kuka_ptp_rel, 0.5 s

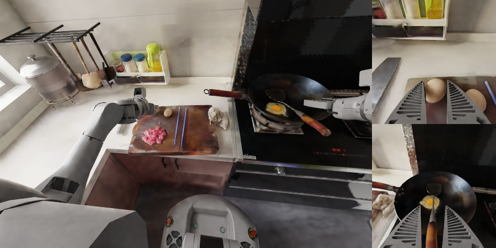R joints -84 -56 43 -137 87 -59 -21, 509 -349 257, 78 13 -61, 17 -99 0, 54. L joints 50 34 1 -110 -57 55 32, 632 356 84, 74 10 -67, 12 -99 -1, 50. Base. Head 9 51. Camera 46 33 663, 62 15 -77, 13 -99 -9

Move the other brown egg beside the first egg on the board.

R: GRIP(55.2)
L: PTP_REL {A1 -2.85, A2 -0.64, A3 -1.50, A4 1.18, A5 -4.89, A6 7.62, A7 3.06}
L: GRIP(46.0)
